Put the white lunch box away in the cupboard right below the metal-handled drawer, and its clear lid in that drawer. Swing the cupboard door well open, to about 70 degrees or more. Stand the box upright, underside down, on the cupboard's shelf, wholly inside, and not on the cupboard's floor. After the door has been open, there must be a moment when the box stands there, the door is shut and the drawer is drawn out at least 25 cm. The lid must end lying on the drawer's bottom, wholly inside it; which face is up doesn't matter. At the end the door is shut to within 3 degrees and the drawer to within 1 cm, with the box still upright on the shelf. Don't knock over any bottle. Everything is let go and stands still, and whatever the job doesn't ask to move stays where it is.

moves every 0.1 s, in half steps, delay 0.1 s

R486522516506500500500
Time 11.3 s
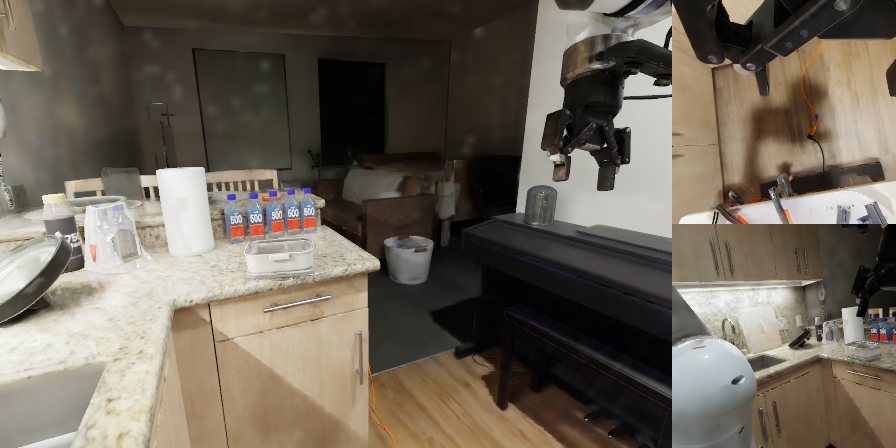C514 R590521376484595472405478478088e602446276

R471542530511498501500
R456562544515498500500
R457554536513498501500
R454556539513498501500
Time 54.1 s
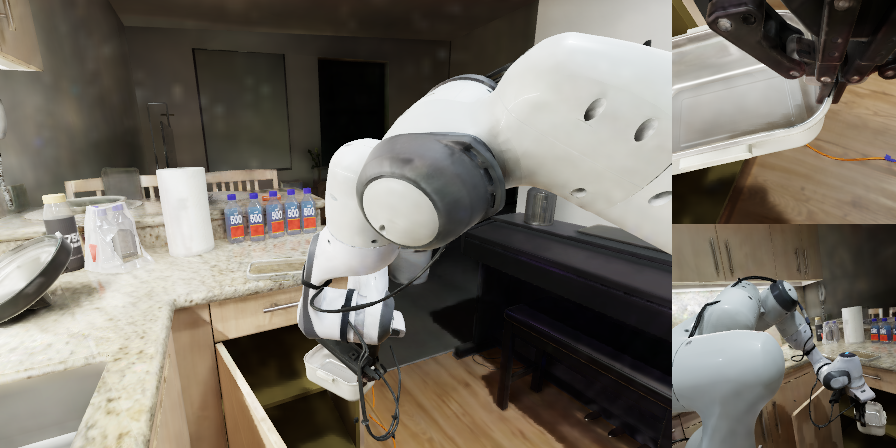C514 R507648423496599516434486574005e521504334

R486580541508518500495
R492564535508514500495
R491566544510512499495
R487566553511510501495
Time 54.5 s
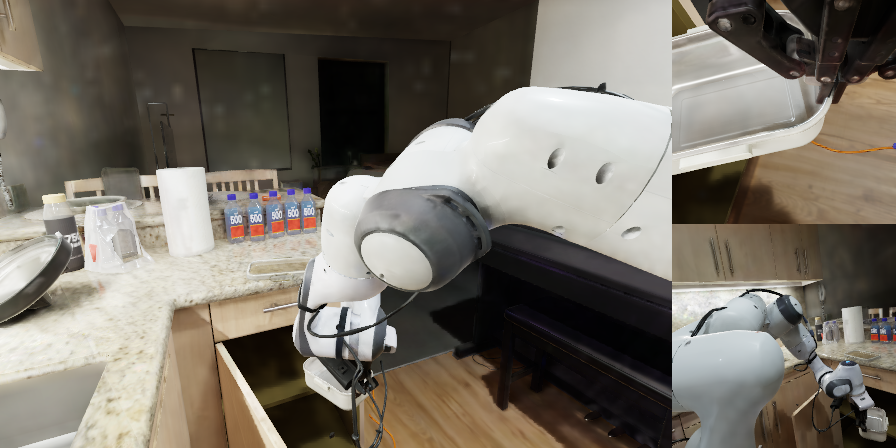C514 R503658426496599517440484579005e520515336

R484564560513510503495
R483562572514508507495
R484560583517506508495
R486550582517504510495
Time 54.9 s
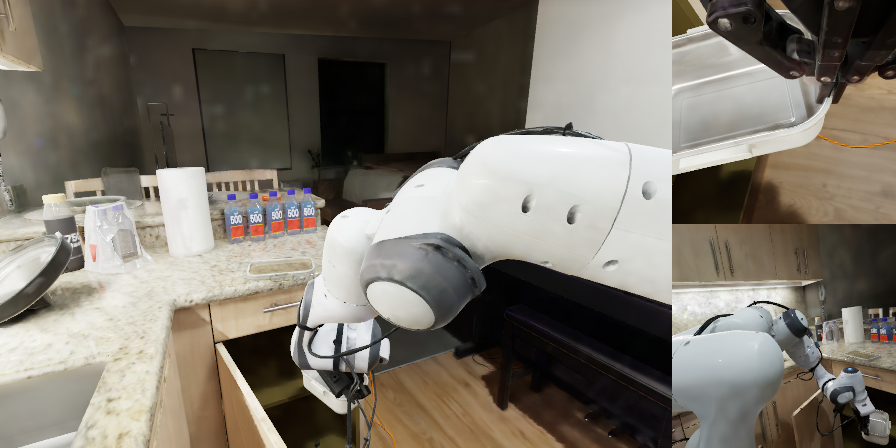C514 R499667433494598520445481581005e521526339

R484546591518502512495e544588544
R482544593518502512495
R485534580517502510495
R486532576516500506495
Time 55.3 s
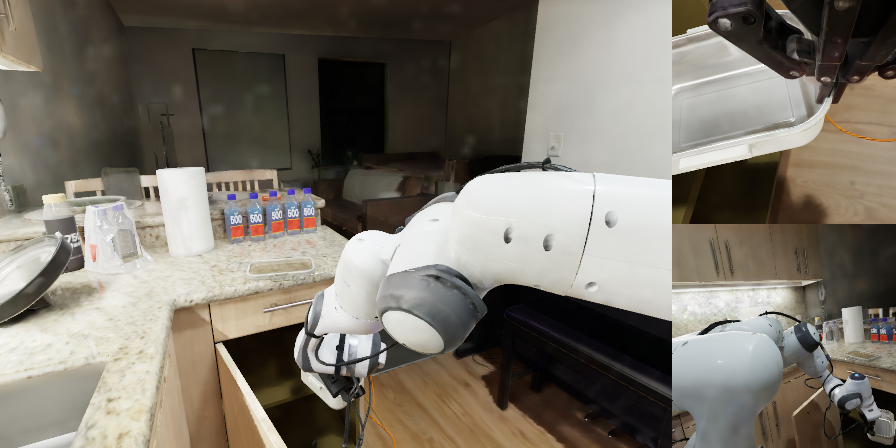C514 R496674443489596524448474581005e527537345

R486530567516498504495
R488524559513498503495e545568522
R491522554513498501495e546564519
R494518549511498501495
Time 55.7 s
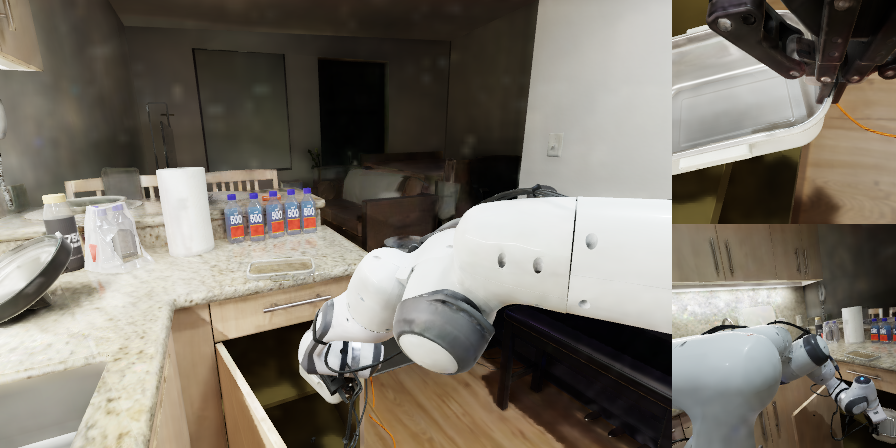C514 R494677451486595527449469581005e533547349

R493514547511498501495
R494510534509498502495
R494510526506498500495
R495512522506498499495
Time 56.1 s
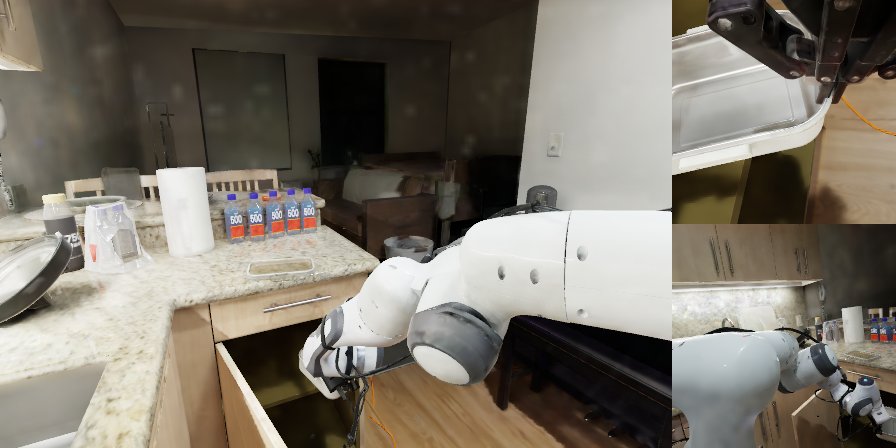C514 R493679457484594530450466580005e538553351

R499510519505496497495
R501510520503496497495
R501510518
R499508519
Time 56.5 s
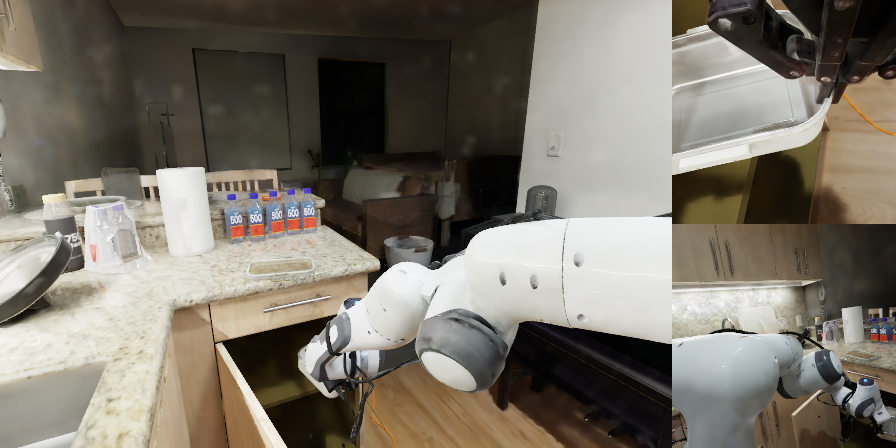C514 R492680459485594530449467579005e542556353

R499504519
R497504513
R493506506
R488508495
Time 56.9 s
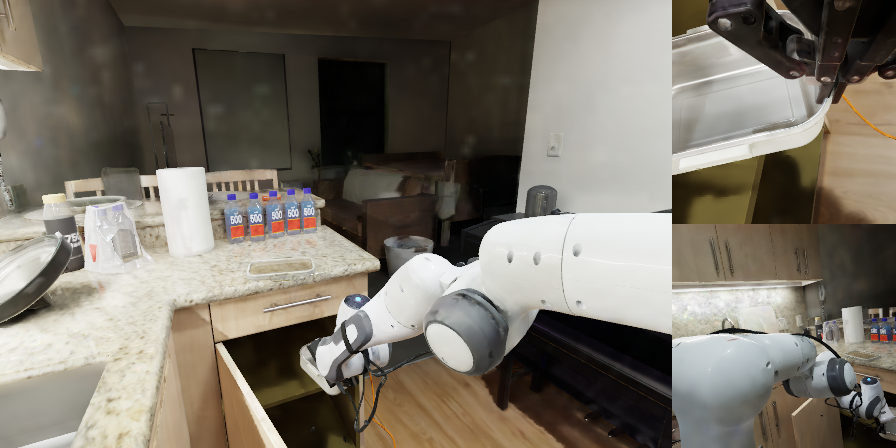C514 R494680462485594530450467580005e548558357

R485510491
R487512489504496501495
R489512488
R495514489
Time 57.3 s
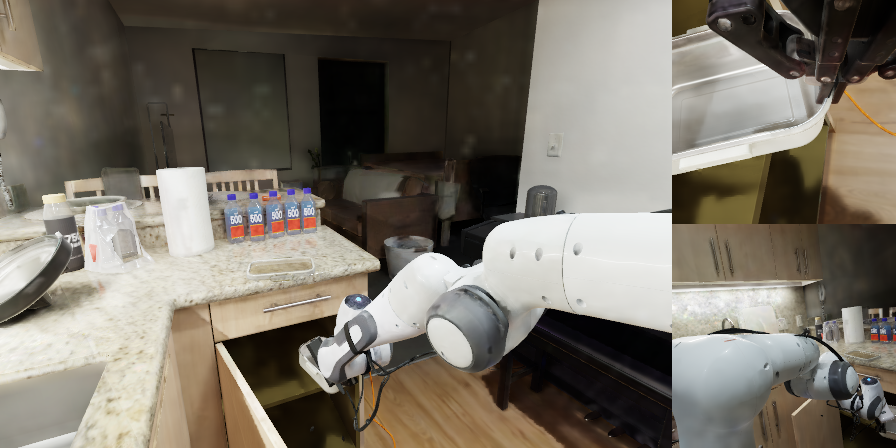C514 R492679463484594531450465579005e549558357

R503514487
R508516490
R510514491e494504493
R507508496e492502494
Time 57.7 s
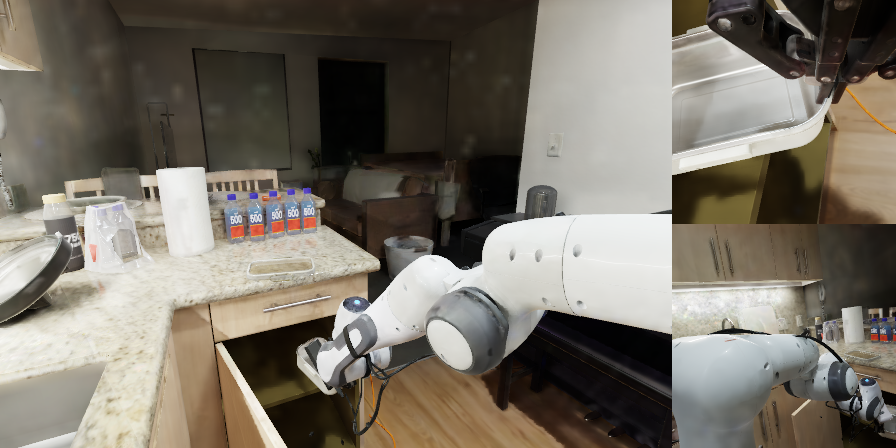C514 R491680462484593532449464579005e549559357

R507506496
R505508495
R507508494
R507508496
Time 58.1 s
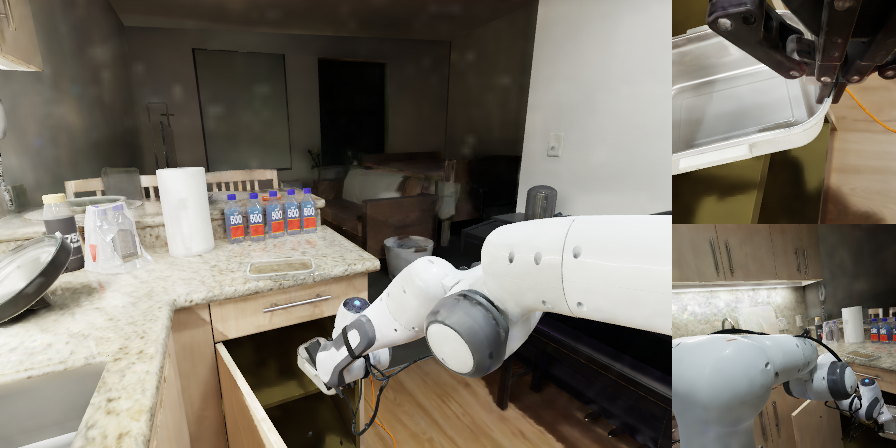C514 R491680462484593532450464579005e549559356

R505504497
R504502499
hold
R501494504
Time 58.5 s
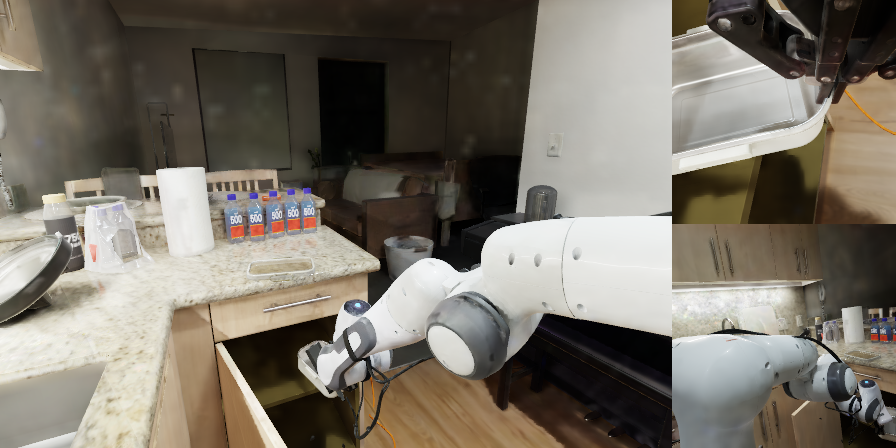C514 R492682461484594531449465579005e549560356

R499494504
R497492505
R495490505
R493490504
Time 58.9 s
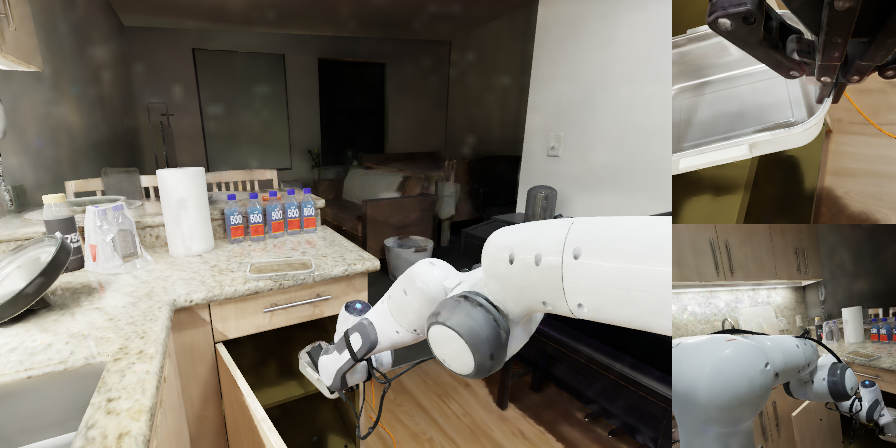C514 R493682461485594531448466578005e549560356

R491488504
R491488506
R491486506
R494486508
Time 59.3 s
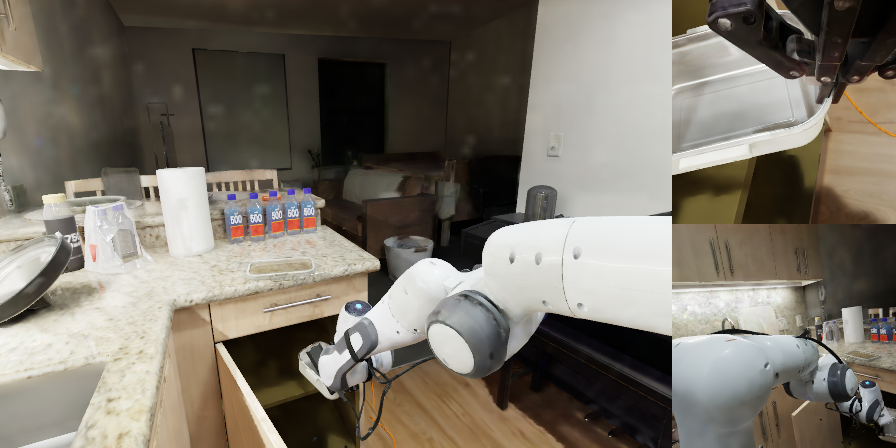C514 R493682460485594531448466578005e549560356

R496488507
R497492505
R499496502
hold
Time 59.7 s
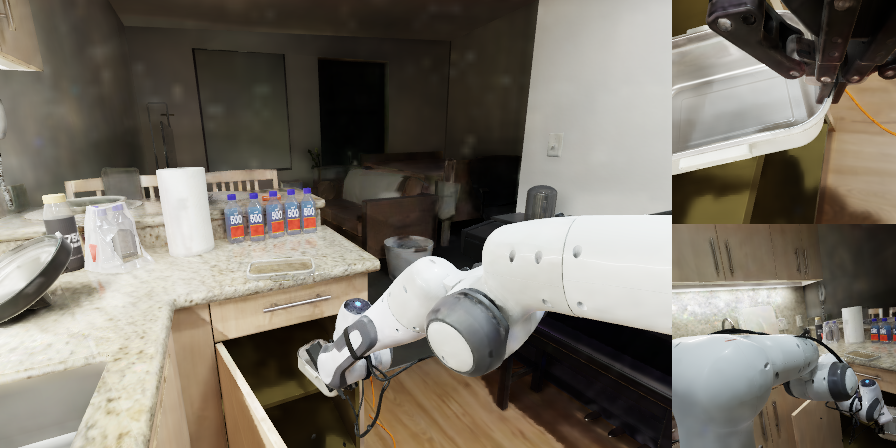C514 R492681461484594531449465578005e549559356

hold
hold
R501502498500500498540
R501502498500500498540
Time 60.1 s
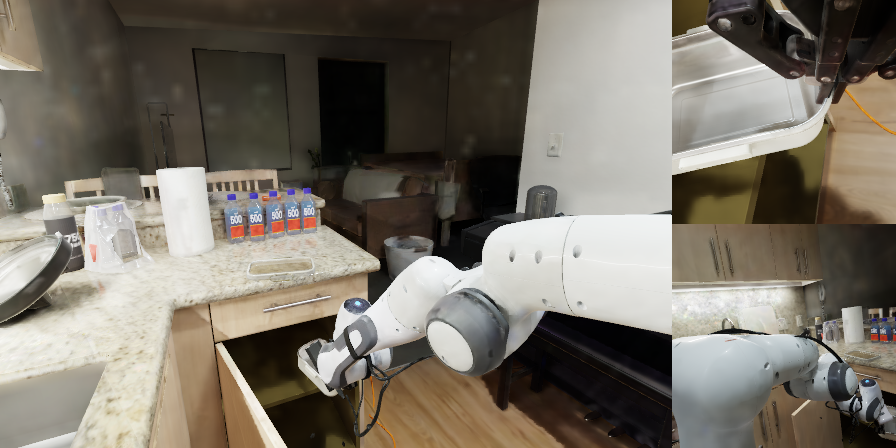C514 R492681462484594532449465579006e549559357

R501502498500500498538
R503504497500500498529
R503506495500500498520
R503504497500500498511
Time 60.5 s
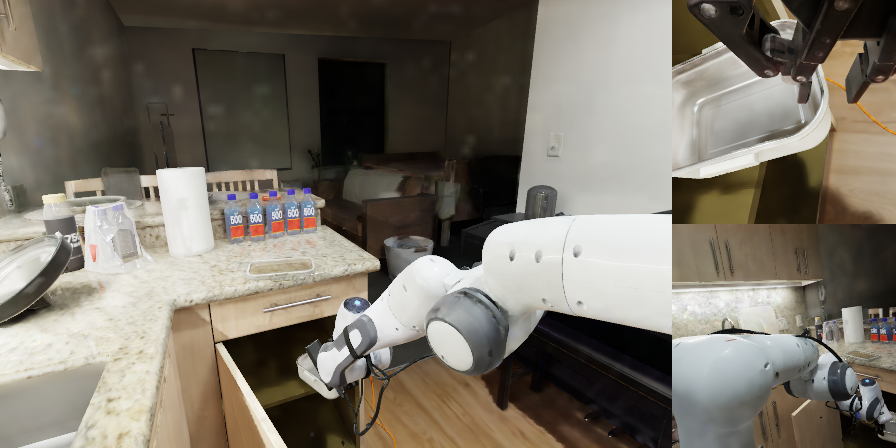C514 R492680462484594532449465579038e549559357

R503504497
R503504497
R502504500
R502502500
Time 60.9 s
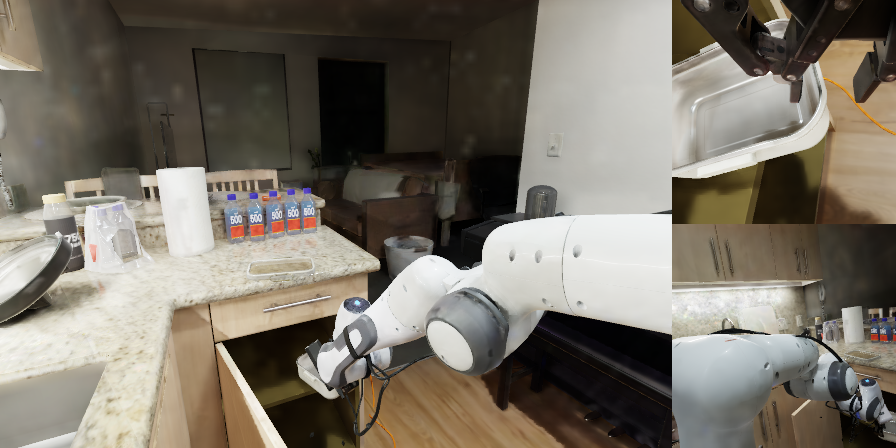C514 R492681462484594531449465579045e549559357

hold
hold
hold
hold
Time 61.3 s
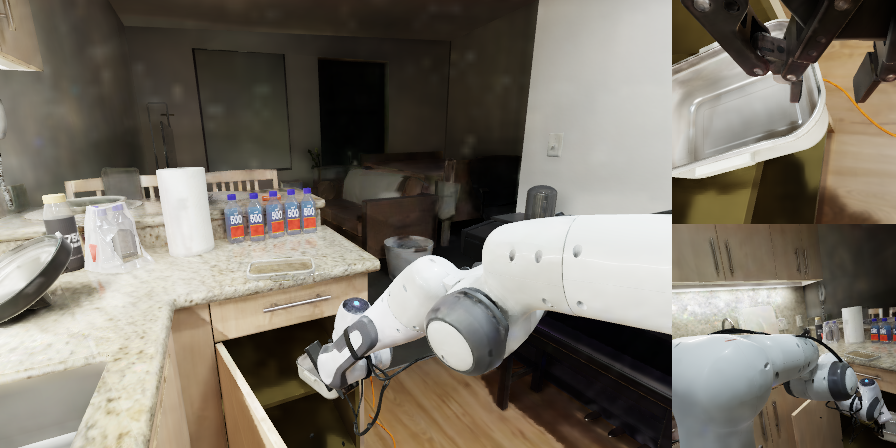C514 R492681461485594531449466579045e549559357

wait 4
R504494493
R506488484
R512478472
R511468462
R514456451
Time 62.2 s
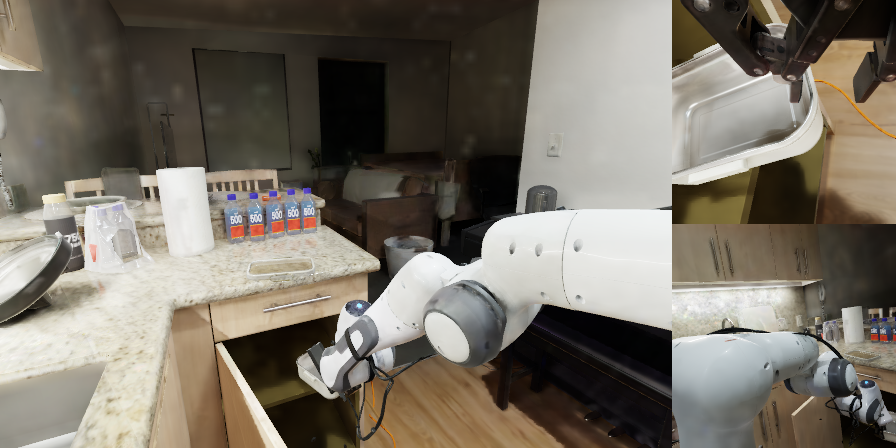C514 R494681461485593533450464579045e548555358

R518446442498494499500
R525434436497490497500
R532426430497486495500
R541412428498482492500
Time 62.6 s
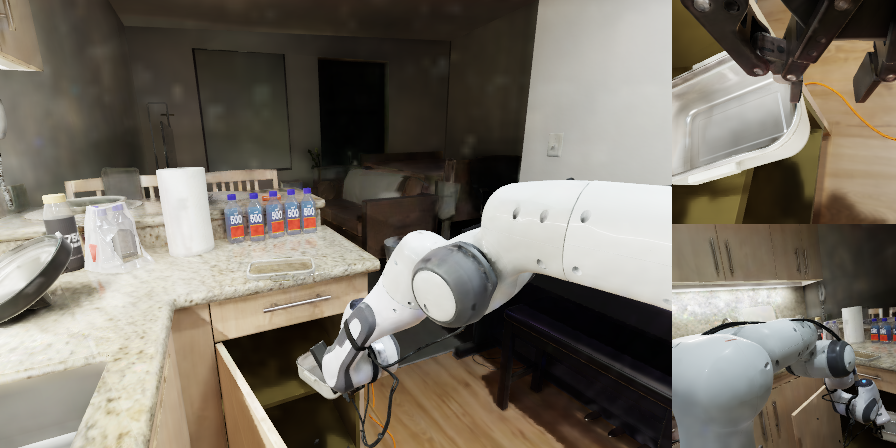C514 R496676456484593534450463578045e545542360

R550402427498478490500
R558386427499472488500
R562376426499470488500
R562360428498466486500
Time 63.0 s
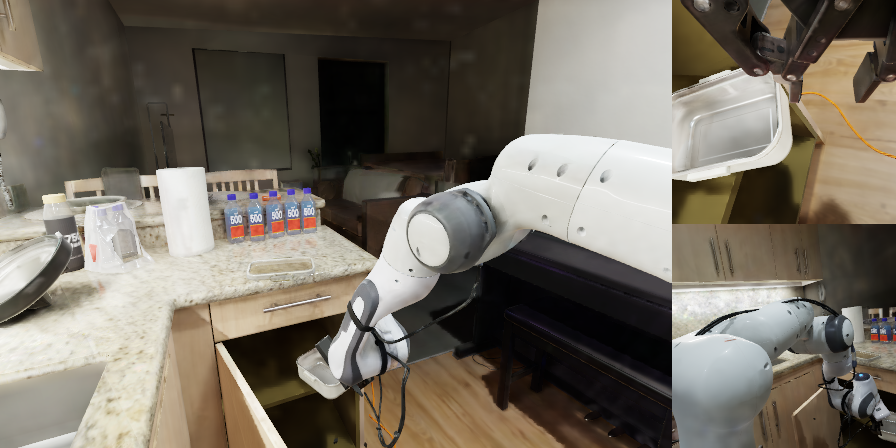C514 R501666450485593533442465573045e544525362

R563350430500464485500
R555338439500464485500
R541376448499472490500
R536372456499472490500
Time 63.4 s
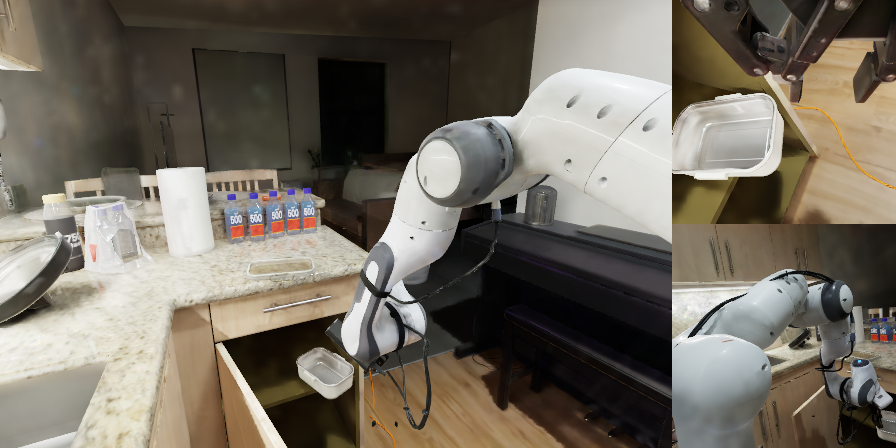C514 R508647445487594532430468564045e547504361

R532368465501470489508
R533354475501466487508
R531340484500466485505
R528332489500466485500
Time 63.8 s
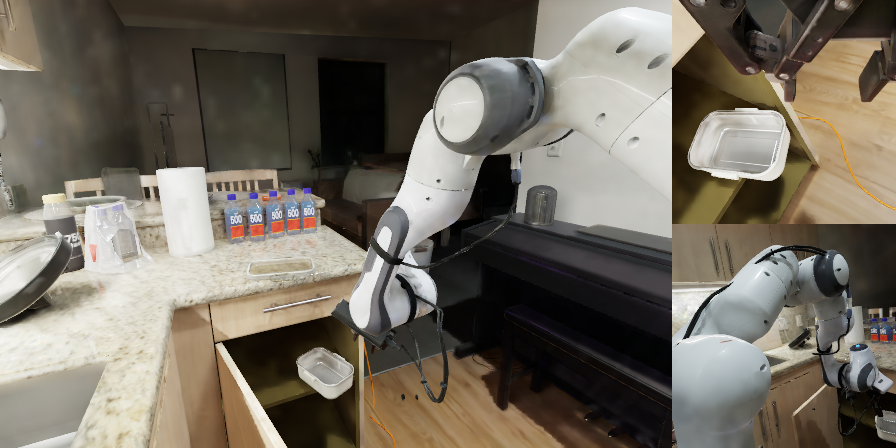C514 R511630443486594533421470553054e551488357

R527330491502466485500
R527334491502464485500
R523338492502464485500
R521340495502464485500
